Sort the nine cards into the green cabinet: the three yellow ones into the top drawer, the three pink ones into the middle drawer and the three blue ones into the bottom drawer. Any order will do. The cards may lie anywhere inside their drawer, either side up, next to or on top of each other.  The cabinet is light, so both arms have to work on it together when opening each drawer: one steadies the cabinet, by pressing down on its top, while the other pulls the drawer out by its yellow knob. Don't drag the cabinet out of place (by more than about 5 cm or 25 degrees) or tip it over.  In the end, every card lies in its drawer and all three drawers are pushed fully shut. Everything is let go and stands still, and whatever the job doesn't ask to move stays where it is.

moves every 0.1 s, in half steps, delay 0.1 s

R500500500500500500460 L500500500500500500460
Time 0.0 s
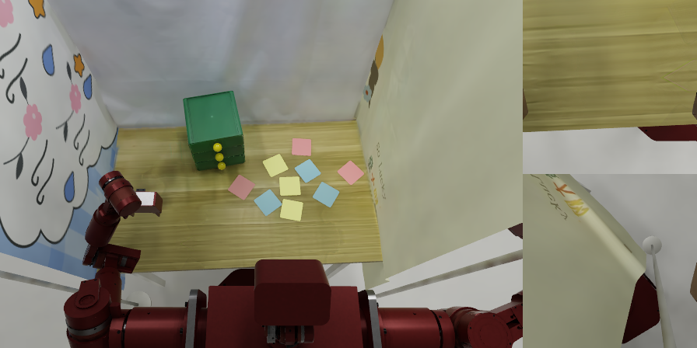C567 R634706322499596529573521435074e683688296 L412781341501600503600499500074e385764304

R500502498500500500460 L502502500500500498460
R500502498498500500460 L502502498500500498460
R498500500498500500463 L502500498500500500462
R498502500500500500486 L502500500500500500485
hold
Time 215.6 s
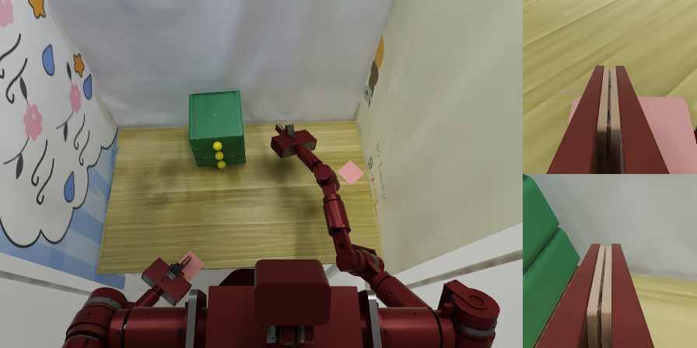C567 R523797430455539580589525538000e568762301 L443815312550546573579510440000e379754198

R571586486495504484500e507512487
R564580483495502484500e505510488
R556570480497502486500e505510488
R546558482497502490500e505508490
R531542486497502492500e502506494
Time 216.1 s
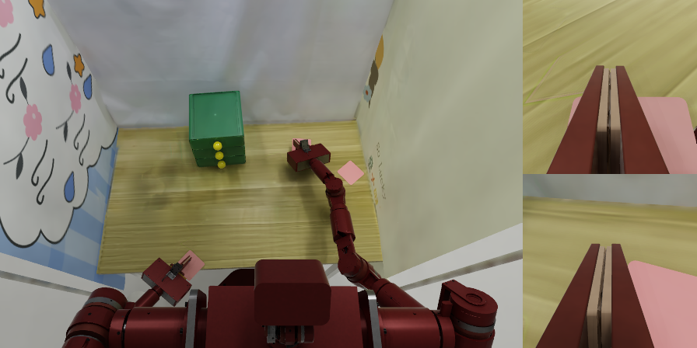C567 R539818425463547580593513536000e569764298 L443815312550546573579510440000e379754198

R517524491e502504496
R506510497e500502498
hold
hold
hold
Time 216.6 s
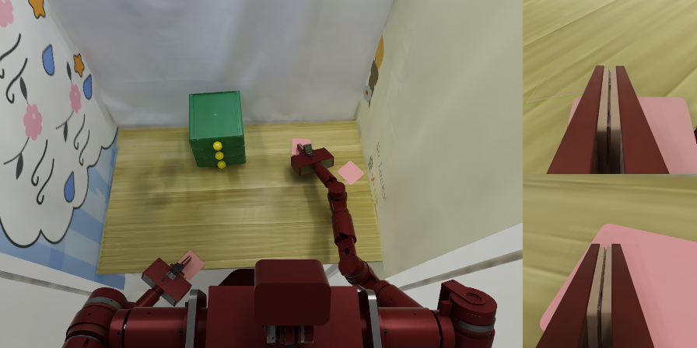C567 R541821424464548580593511535000e570765297 L443815312550546573579510440000e379754198

hold
R498504500e502500500
R498514500e508504503
R502516500e512504505
R502508500e506502502
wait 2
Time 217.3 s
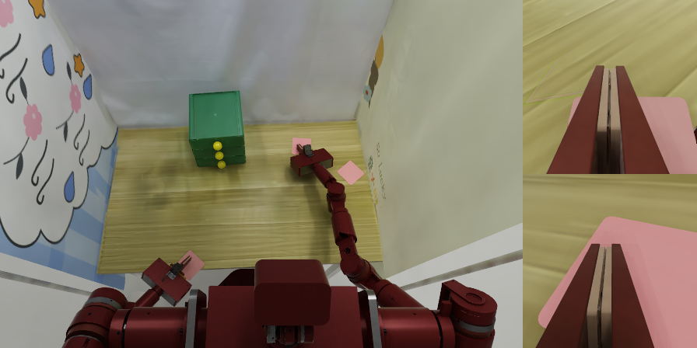C567 R541822425464548580593511535000e571765298 L443815312550546573579510440000e379754198

hold
hold
Re500500500
R502500500e500500500
Re500500500
Re500500498
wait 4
R499502492500498500500e498504494
R494502477500490498500e497510482
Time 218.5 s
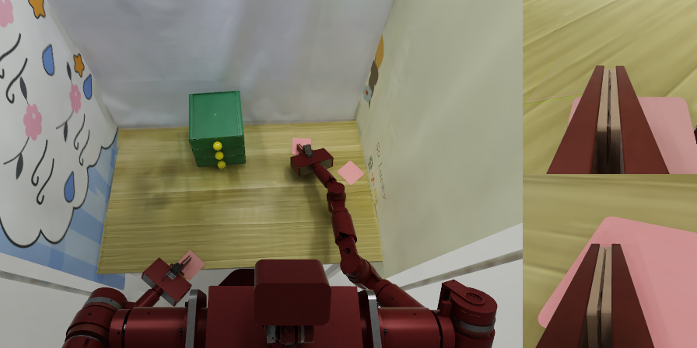C567 R541822424464548580593511535000e571766296 L443815312550546573579510440000e379754198

R488502455500478494500e498520470
R479502432501470490500e500526456
R475506414497466488500e498528448
R472506403495464488500e500526448
R472506403495466490500e500522452
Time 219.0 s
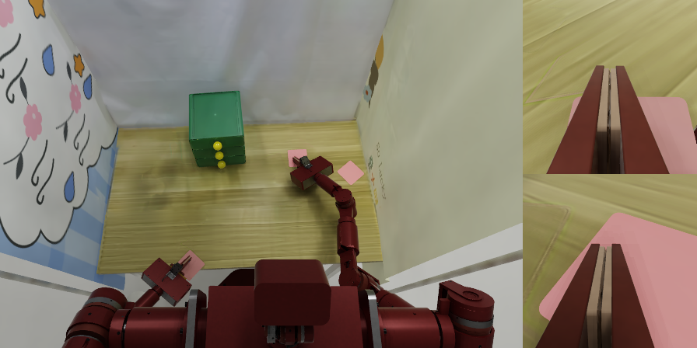C567 R535822405447552567580504560000e571771287 L443815312550546573579510440000e379754198

R477506418493472491500e501516462
R486504449495484494500e502510476
R496504480498494496500e501504488
R498502496
hold
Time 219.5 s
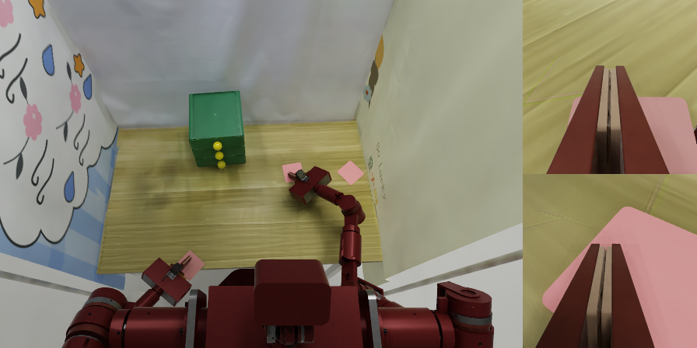C567 R532822394442557558572502570000e571775279 L443815312550546573579510440000e379754198

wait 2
R497502482498496500500e503506490
R485502439492488497500e511516469
R467502389484478497500e517526445
R458504356480470494500e521528436
R460504354481470492500e523524440
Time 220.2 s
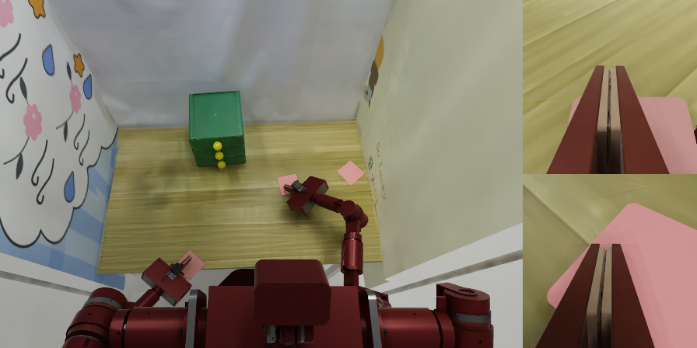C567 R525822373435563542560508580000e573778272 L443815312550546573579510440000e379754198

R472504397486480495500e516516457
R489504459494492498500e505506482
R501502492
hold
hold
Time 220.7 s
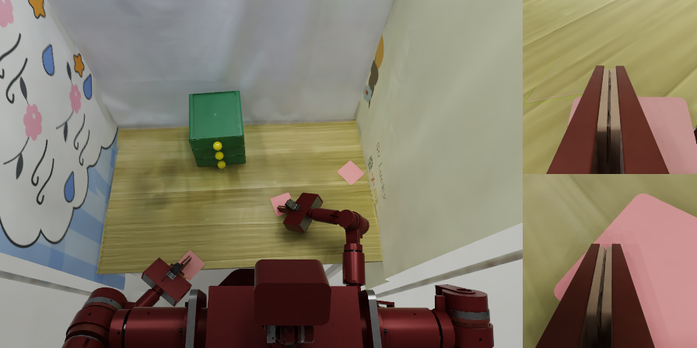C567 R522823360433567532553512584000e576781265 L443815312550546573579510440000e379754198

hold
R500472500
R502442500
R502462500e515506507
R500492502e520508504
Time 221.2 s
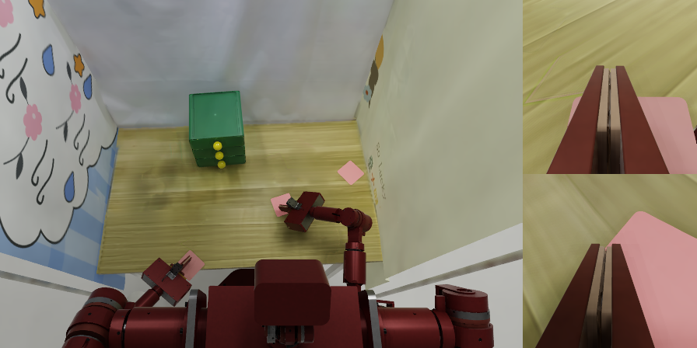C567 R521816359433567532553513584000e575781266 L443815312550546573579510440000e379754198

hold
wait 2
R502500502500502500500e498500498
R505504508496508498500e496498500
R515510517492514495500e496498506
R520512524491520493500e493496509
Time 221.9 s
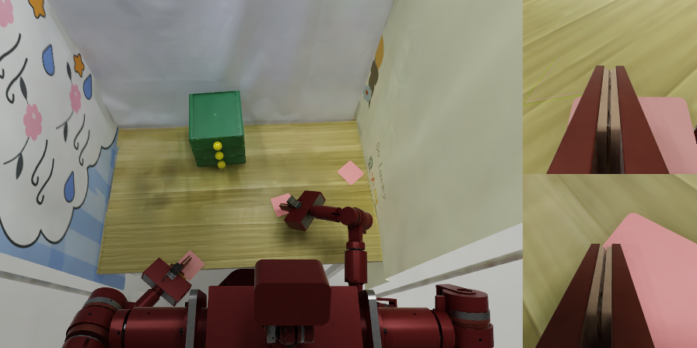C567 R524817361437570533558514580000e577781267 L443815312550546573579510440000e379754198

R528514530489526491500e491494511
R533512539489532491500e491494513
R539512543489538491500e489492515
R546510546491540489500e487490517
R550504548491542489500e486490519
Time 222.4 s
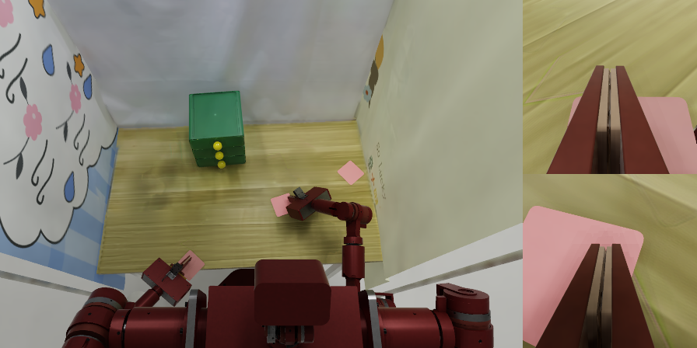C567 R534821372456579543582516555000e574780271 L443815312550546573579510440000e379754198

R554500549493546491500e486488521
R556494549497548492500e486488519
R558490549498548494500e486488519
R558484547502546494500e486488519
R557480545504544494500e487488517
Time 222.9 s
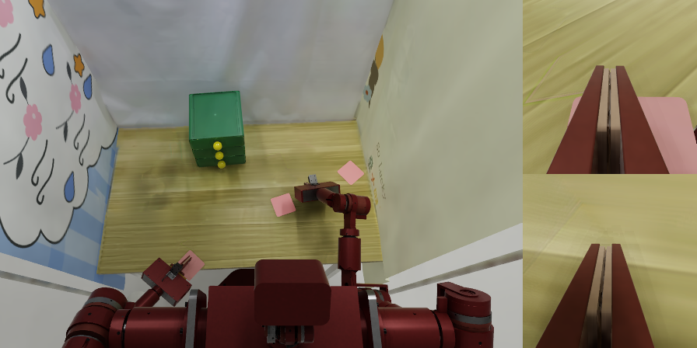C567 R550819385484583554599512512000e571776276 L443815312550546573579510440000e379754198

R553476540506540497500e487488517
R549472536508538497500e489488515
R544474532508534499500e489490513
R538474527510528499500e491492509
R530478521508522499500e493494507
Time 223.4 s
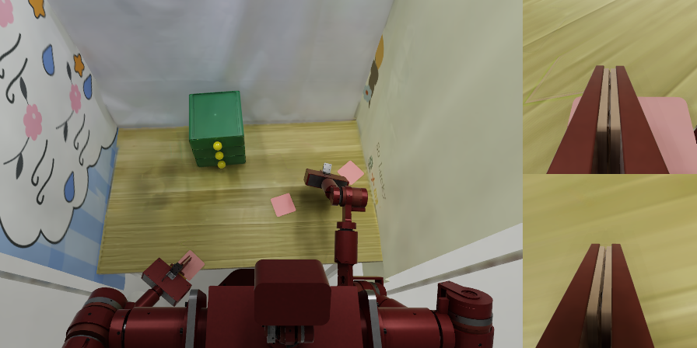C567 R563812394506578562597510477000e568774280 L443815312550546573579510440000e379754198

R521484514506516498500e496494506
R511490507504508500500e496496504
R504496502e498498502
hold
hold
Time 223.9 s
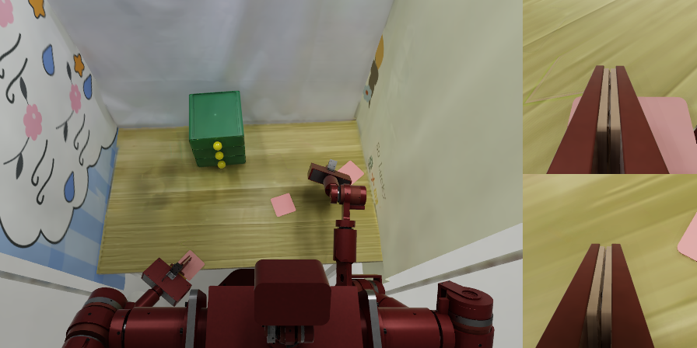C567 R565810396511577563595511471000e567773281 L443815312550546573579510440000e379754198

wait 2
R506504500500504498500e500500500
R520512502500512496500e500500502
R538522503500520494500e502500502
R552530502503526492500e504500502
R560532503507528491500e504502502
R564530505509528489500e504502504
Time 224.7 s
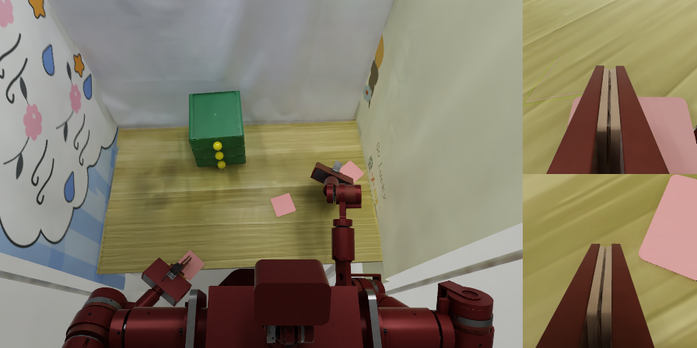C567 R576815397527573562588508453000e567773282 L443815312550546573579510440000e379754198

R564524505511528489500e505500506
R558518505513526489500e505500506
R548514506513520489500e505500506
R536510507513514491500e504500504
R526506506511510493500e502500504
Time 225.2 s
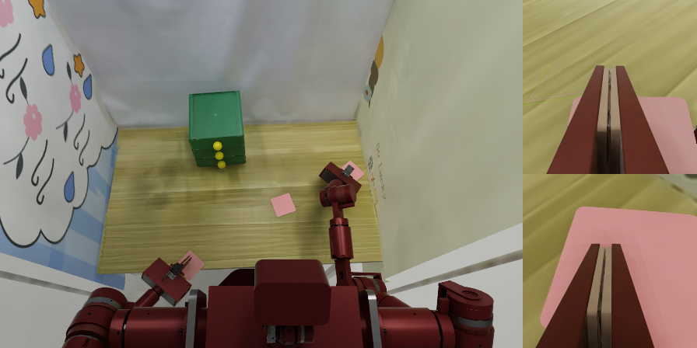C567 R590821398547563562576507435000e568773283 L443815312550546573579510440000e379754198

R516504503504504494500e502500502
R506500502e502500502
hold
hold
hold
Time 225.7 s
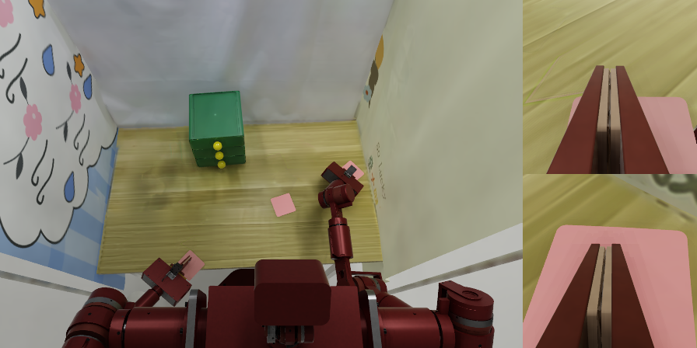C567 R592821399550560562574507434000e569773283 L443815312550546573579510440000e379754198

hold
R500506500e502500500
R500516500e504502502
R500516500e506502502
R500506500e502502500
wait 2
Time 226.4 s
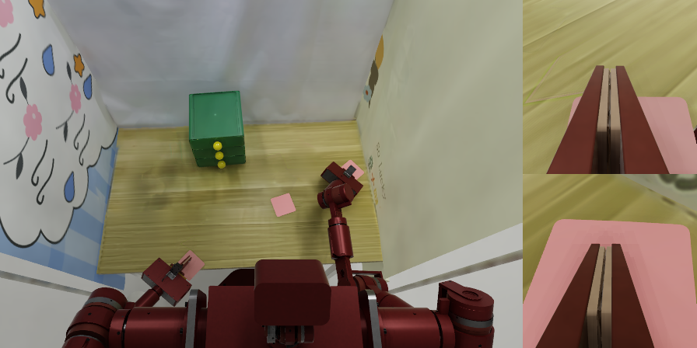C567 R592822400550559563575507434000e569774282 L443815312550546573579510440000e379754198

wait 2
R495502492e500502494
R480502472498498496500e500508480
R462504449497498492500e499514464
R447504432495496492500e498518452
R436502419495494492500e499518444
R429504410495494492500e499516442
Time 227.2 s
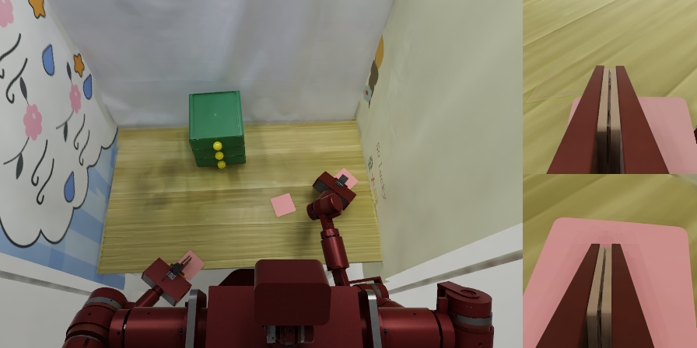C567 R582822386552557563577500436000e569777274 L443815312550546573579510440000e379754198

R433504412495494494500e500514446
R448502430496496496500e501510458
R466504455e500504474
R486502481e501502490
R496502496
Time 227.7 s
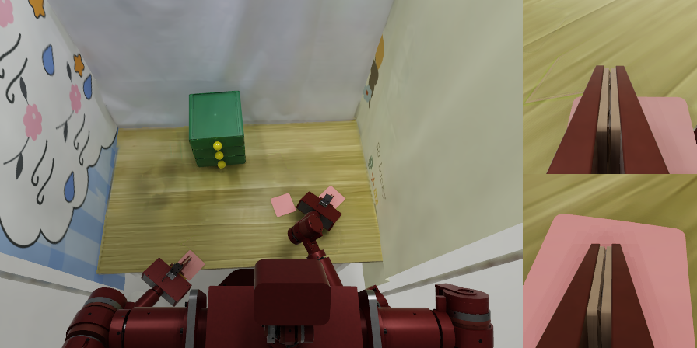C567 R570822371553556563579495438000e569779264 L443815312550546573579510440000e379754198

hold
hold
hold
R491502489496500504500e502502498
R465502465489504513500e502502502
R433504436480506520500e501502508
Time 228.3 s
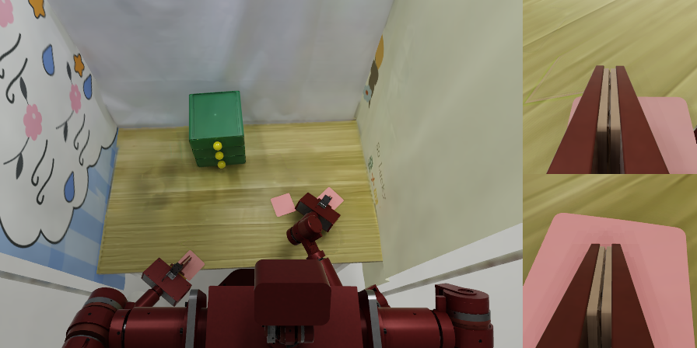C567 R567823367551561560578497437000e570779265 L443815312550546573579510440000e379754198

R411506412472502524500e503502510
R406506396468498523500e503502510
R422502401470494518500e503502510
R451502434479494508500e501500508
R482502474492498503500e500500504
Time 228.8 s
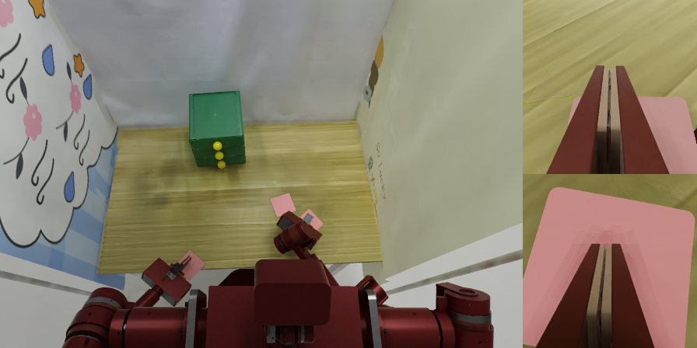C567 R548822348539580546579496439000e570780267 L443815312550546573579510440000e379754198

R485512467488498503500
R495504492
hold
hold
R500472498
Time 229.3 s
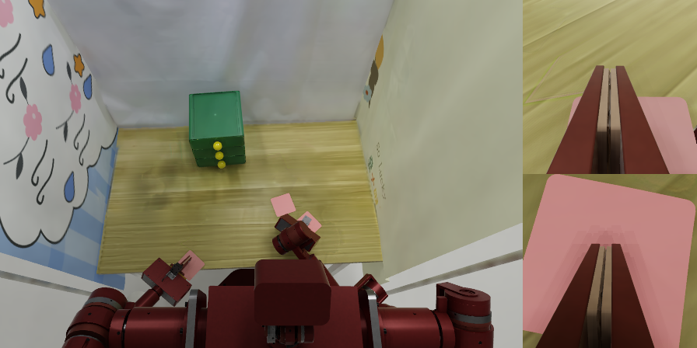C567 R546823344538582543580495440000e570780268 L443815312550546573579510440000e379754198

R500442498
R500462500
R498490500e509502519
Re511504517
hold
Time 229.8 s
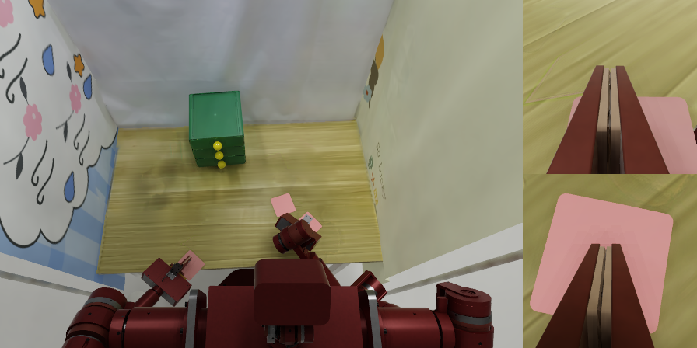C567 R546817343538583541580493440000e570779270 L443815312550546573579510440000e379754198

hold
hold
R491500513500498502500e499498510
R468498548501488510500e498492528
R439490589504478520500e496484552
R410476623508472531500e492474572
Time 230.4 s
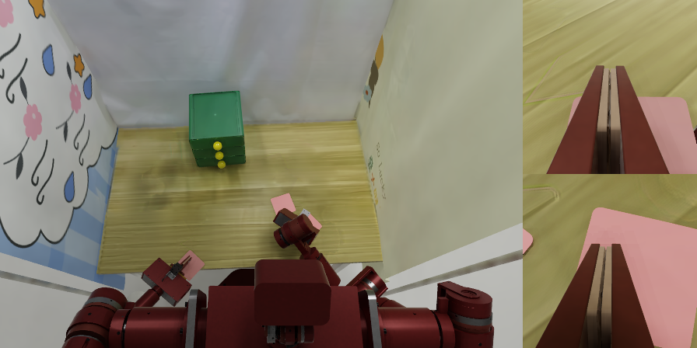C567 R539816353527585545585501447000e570777277 L443815312550546573579510440000e379754198

R386452645511466539500e489462585
R371418654516464545500e491452592
R365384650522468552500e491444592
R370356638524472554500e491438586
R386340619526476550500e490436575
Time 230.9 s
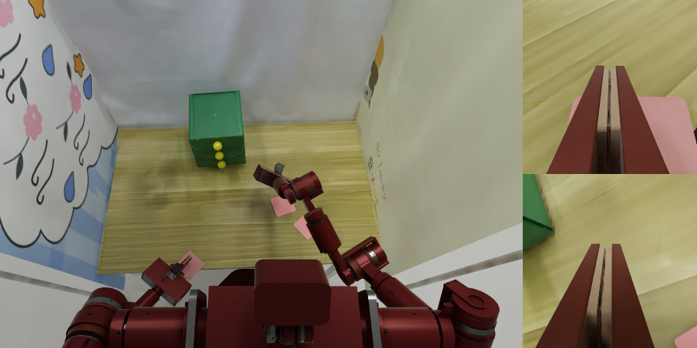C567 R505792393474576560586546479000e567765298 L443815312550546573579510440000e379754198

R410342595524482544500e493442560
R436370567517488536500e494452544
R467420537510494521500e496470526
R489468513503498508500e499490510
R498494502
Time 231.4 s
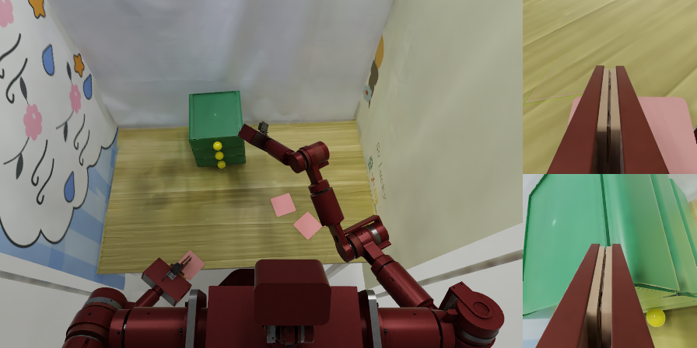C567 R490764409449556566572569496000e566754309 L443815312550546573579510440000e379754198

hold
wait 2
R490500505502498502500e500498502
R472502520507490507500e501492508
R459502533513486511500e503486514
R460502543513490513500e503482518
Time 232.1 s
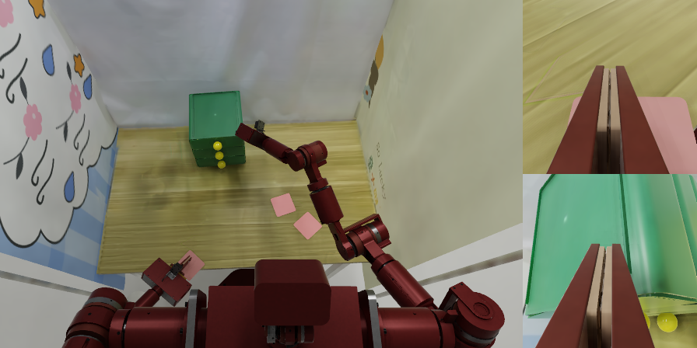C567 R484764412442550564569573505000e566753311 L443815312550546573579510440000e379754198

R475502542511494513500e503482518
R490500529507498509500e503490510
R497500512e500496504
hold
hold
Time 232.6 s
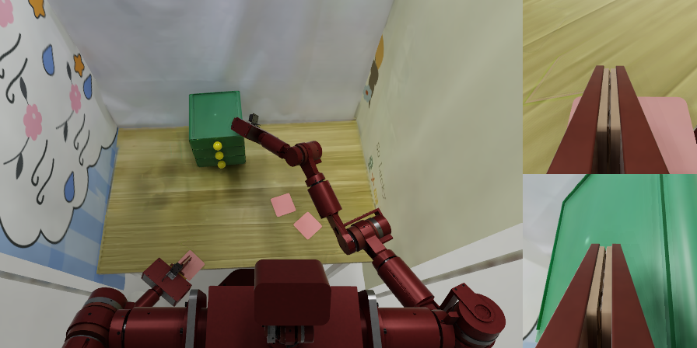C567 R481765418438543565564576511000e566750313 L443815312550546573579510440000e379754198

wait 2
R498512502e500502500
R492534503e498502498
R492538503e498500498
R498518502e500502498
R500504500
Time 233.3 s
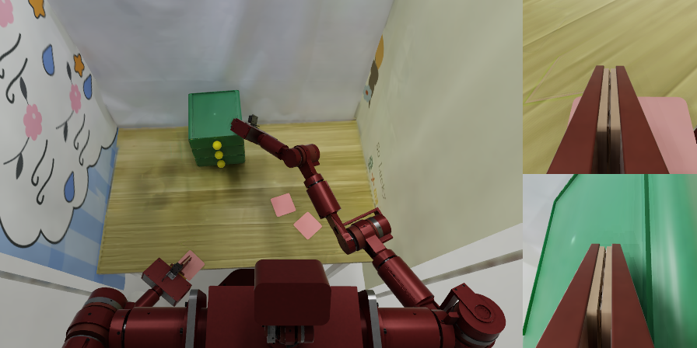C567 R480768420438542566563577511000e566749314 L443815312550546573579510440000e380755198

R500506498
R500506498
R500504498
R500504498
R500504498
R500506498
R500506498
R498504498 L505504510500498498500e510512505
R498504498 L527516538501494492500e530544523
R500504498 L558526573499490486500e556580549
R500506498 L594524604498492480500e574602580
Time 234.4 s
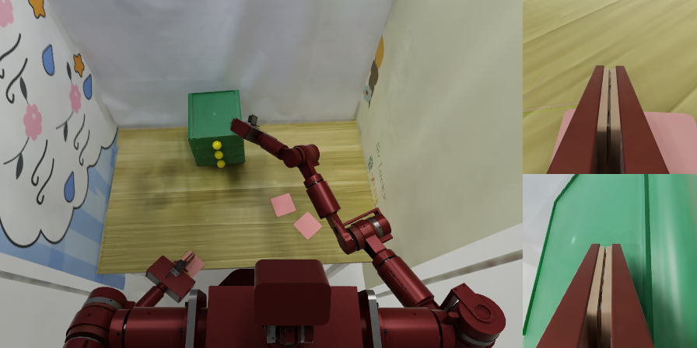C567 R480768420438541566563577511000e566749314 L449819319549544575582505443000e387763206

R500506498 L631510621498500474500e587608609
R500504498 L662488626500506472500e596596630
R500504498 L679462619500514472500e595576638
R500506498 L673444598504520478500e586552631
R500504498 L643442568503518482500e568530606
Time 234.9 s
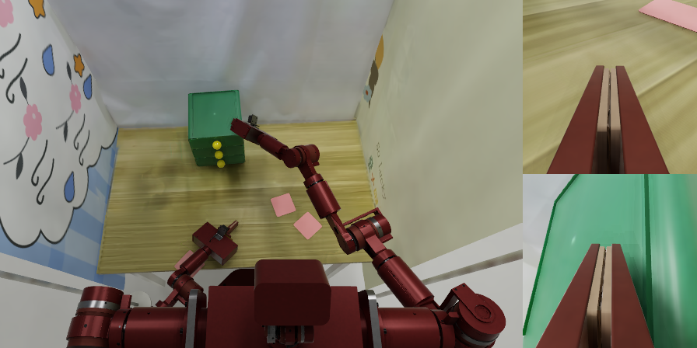C567 R480768420438541566563577511000e566749314 L492816349564532569576486436000e407784232

R500504498 L587458537503512490500e541514566
R500506498 L533482515500504496500e516504525
R500504498 L506496502
R500504498
R500506498
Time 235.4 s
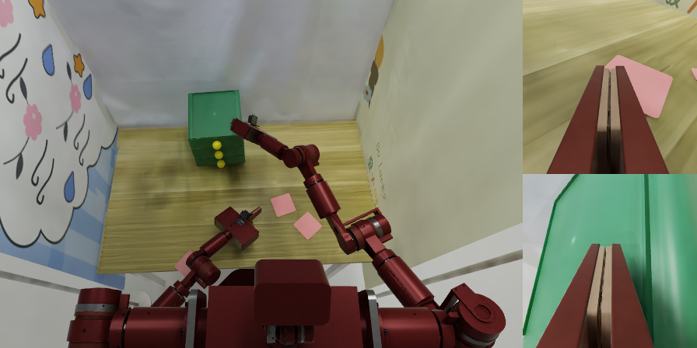C567 R480768420438541566563577511000e566749313 L503810355569528566572484432000e416788247

R500504498
R498504498
R500506498
R500504498
R500504498
R500506498 L511510509500504504500e505502518
R500504498 L540534531495512512500e523504560
R500504498 L570548552490522519500e548502604
R500506498 L592542558490532525500e560492629
R500504498 L596524548492536523500e563478634
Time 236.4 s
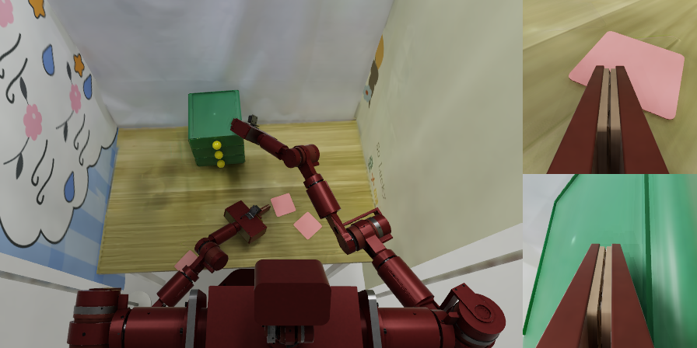C567 R480768420438541566563577511000e566749314 L516821362574543552562489422000e423787261

R498504498 L582506533495532518500e553472611
R498504498 L553496518497522512500e534476571
R500504498 L521494508500508504500e514490527
R500506498 L504498502
R500504498
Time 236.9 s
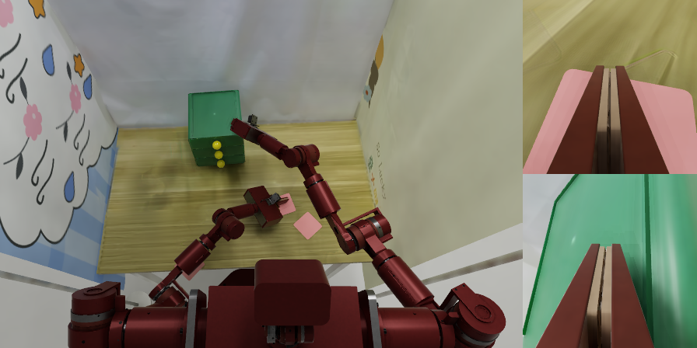C567 R480768420438541566563577511000e566749314 L528821368577551539549492413000e432783280

R500504498
R500506498
R500506498
R500504498
R500504498
R500506498
R500504498 L502504498500502500500e500498504
L506514497500504502500e501496508
R500506498 L506516498e503496510
R500506498 L502506500e502498506
R500504498
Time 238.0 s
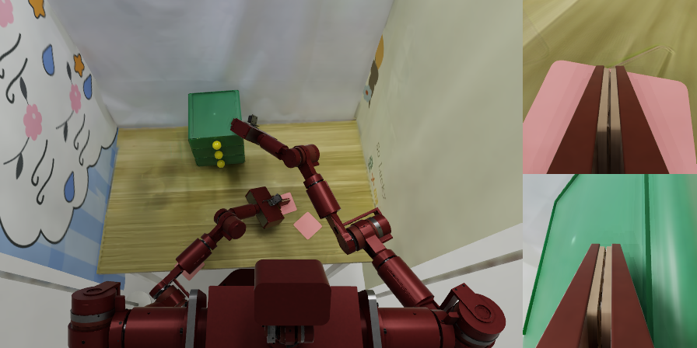C567 R480768420438541566563577511000e566749313 L530822367577551538548492413000e432783280

R500504498
R498504498
R498504498
R500506498
R500504498
R500504498
R500504498
R500504498 L498502496498502500500e500500502
R500506498 L491502485496504502500e499504492
R500506498 L480500470496506504500e496508478
R500504498 L468500455494510503500e495512463
R500504498 L454502444492512503500e496514454
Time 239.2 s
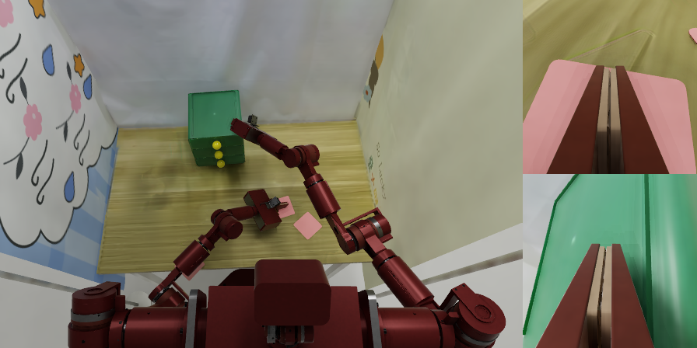C567 R480768420438541566563577511000e566749313 L525822361578554531543490410000e431784276

R500504498 L443502435492514503500e494516445
R500504498 L432500428494514503500e493514439
R500506498 L420500421494514503500e493512433
R500506498 L410502416494516503500e496510431
R500504498 L407502412496516504500e495506433
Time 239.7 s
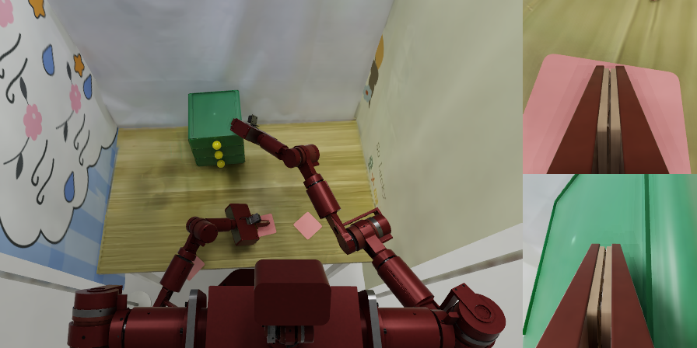C567 R480768420438541566563577511000e566749313 L505823341579558517529487405000e430787260

R500504498 L405502410496514506500e495504433
R500504498 L409502412496514506500e497500440
R498504498 L418502419498512506500e498498448
R498506498 L431502430498510506500e498498454
R500504498 L450500446498508504500e499498468
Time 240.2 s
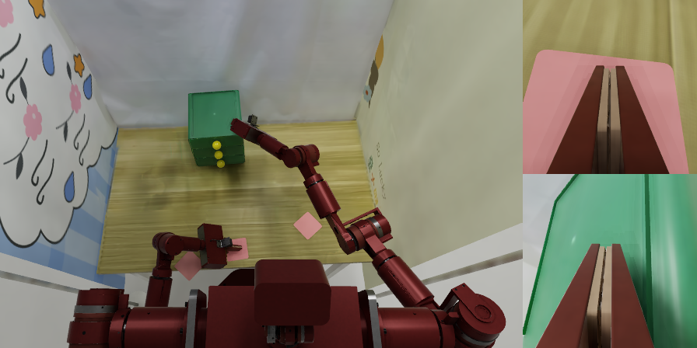C567 R479768420438541566563577511000e566749314 L482823319578563505518486403000e429788246

R500504498 L471500468e500498480
R500506498 L489500489e499500492
R500504498
R500504498
R500504498
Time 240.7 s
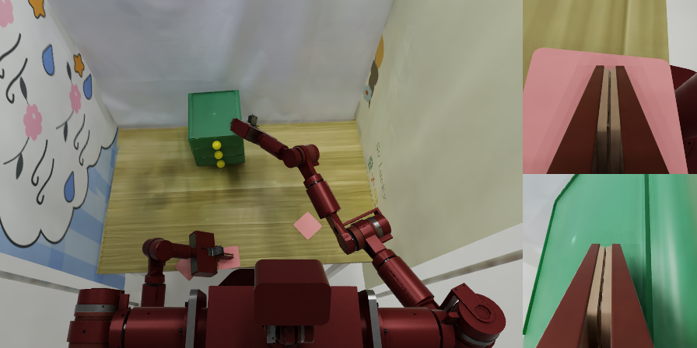C567 R479768420438541566563577511000e566749314 L478823315577563503516485402000e427788241

R500504498
R500506498
R500506498
R500504498
R500504498
R500504498 L493502489
R500504498 L487502483
R500504498 L486500481e461500481
R500504498 L487500483e453500482
R500506498 L487502483
R500504498 L489500485
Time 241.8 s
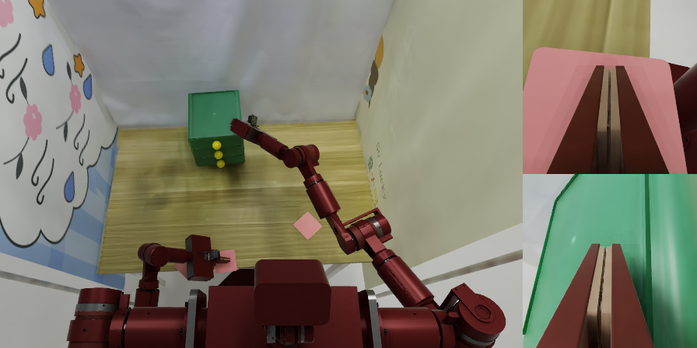C567 R479768420438541566563577511000e566749313 L475823311577563504517486402000e422787238

R500504498 L493500489
R498506498 L498500496e478500498
R498504498 Le480500500
R500504498 L498472500
R500504498 L500440500
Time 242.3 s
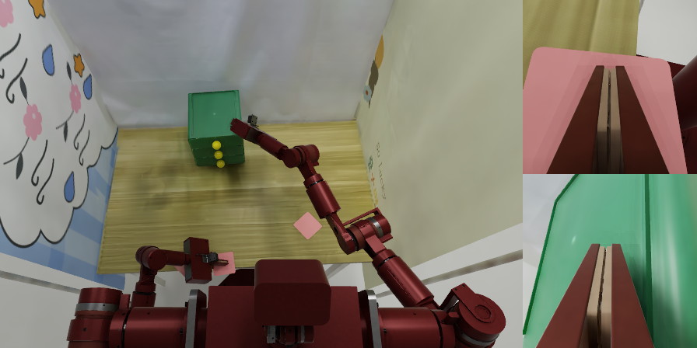C567 R479768420438541566563577511000e566749313 L474821309577564503517484403000e419787236

R500504498 L500462500
R500504498 L500492500
R500506498
R500506498
R500504498
R500504498
R500504498
R500504498
R498504498 L509500507e502502506
R498504498 L536502523500500494500e509502519
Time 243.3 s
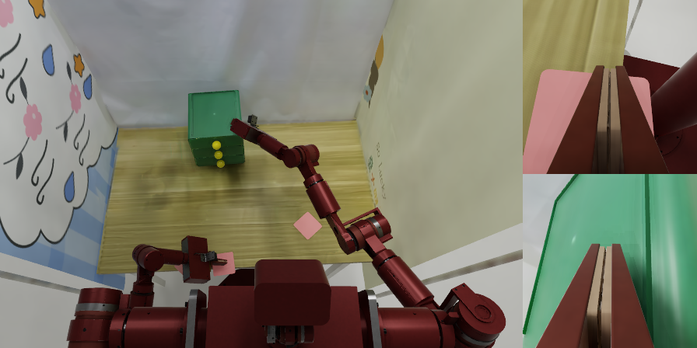C567 R479768420438541566563577511000e566749313 L474816309577564503516485403000e420787239

R500504498 L571504544503500488500e517504534
R500504498 L599502560505498486500e526504546
R500504498 L623500570505498484500e533504559
R500504498 L638502573505498484500e537500569
R500504498 L649502572507498487500e540496574
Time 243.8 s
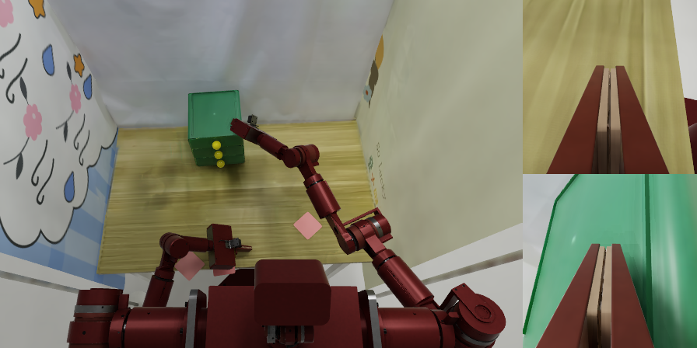C567 R479768420438542566563577511000e566749313 L503818325584553506516486402000e426788251

R500506498 L649502568509498489500e544490578
R500504498 L639504564511498491500e544486576
R500504498 L626506558510498495500e542482572
R500504498 L610508551512496499500e541478566
R500504498 L591508546512496501500e534478555
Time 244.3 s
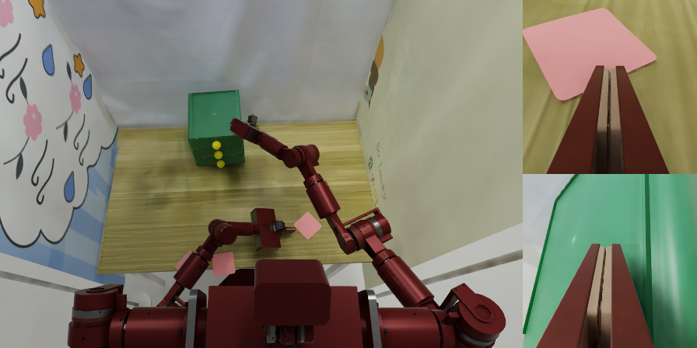C567 R479768420438541566563577511000e566749313 L539820341587547513518495402000e437785270

R500504498 L569508538512496501500e528480546
R500504498 L546506530510496501500e521484532
R498506498 L525504516e513490517
R500504498 L509500507e505496506
R500504498
